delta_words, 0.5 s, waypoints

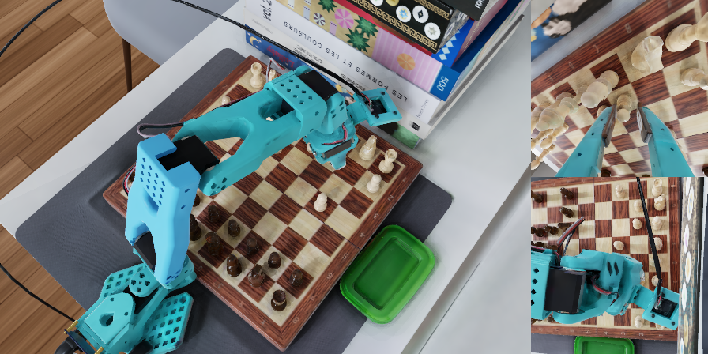R 77 500 280, 20 97 18, 41 8 -91, 17. Camera 548, -1 89 45, 100 1 0

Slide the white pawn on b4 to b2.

R left 4 up 30 near 18 ccw 3 tipright 2 close 1
